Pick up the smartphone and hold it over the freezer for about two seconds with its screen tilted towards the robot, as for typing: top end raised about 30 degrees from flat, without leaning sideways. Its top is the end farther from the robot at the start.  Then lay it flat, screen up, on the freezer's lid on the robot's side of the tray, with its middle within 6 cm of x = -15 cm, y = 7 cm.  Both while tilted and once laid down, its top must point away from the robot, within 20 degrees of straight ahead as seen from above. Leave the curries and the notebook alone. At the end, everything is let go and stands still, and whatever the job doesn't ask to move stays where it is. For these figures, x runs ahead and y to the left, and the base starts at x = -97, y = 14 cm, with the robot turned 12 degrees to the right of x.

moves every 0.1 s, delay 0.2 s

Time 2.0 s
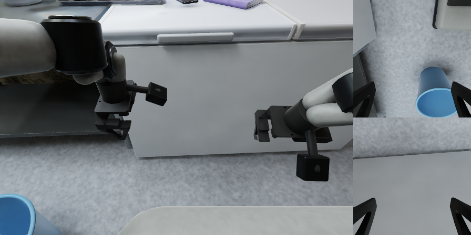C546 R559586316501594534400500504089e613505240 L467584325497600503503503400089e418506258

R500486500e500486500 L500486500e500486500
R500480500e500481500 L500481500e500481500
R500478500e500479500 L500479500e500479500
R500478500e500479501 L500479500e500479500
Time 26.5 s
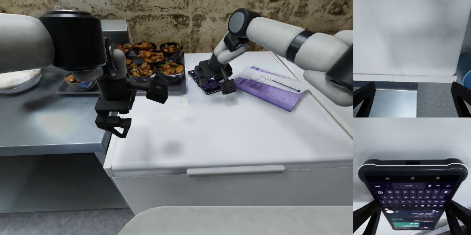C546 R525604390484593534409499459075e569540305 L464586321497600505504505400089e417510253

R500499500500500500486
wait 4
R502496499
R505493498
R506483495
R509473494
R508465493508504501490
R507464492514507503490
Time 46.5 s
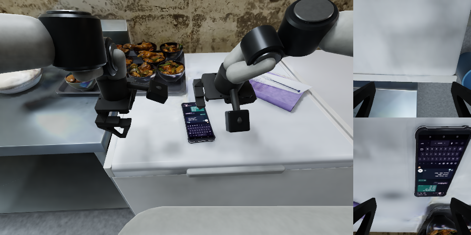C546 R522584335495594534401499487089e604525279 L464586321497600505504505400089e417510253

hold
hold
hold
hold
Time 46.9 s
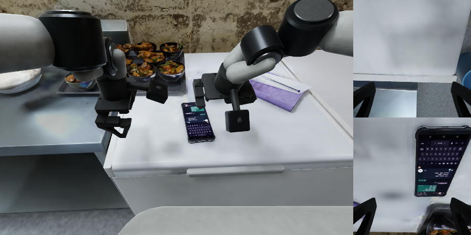C546 R522584335495594534401499487089e604525279 L464586321497600505504505400089e417510253

done
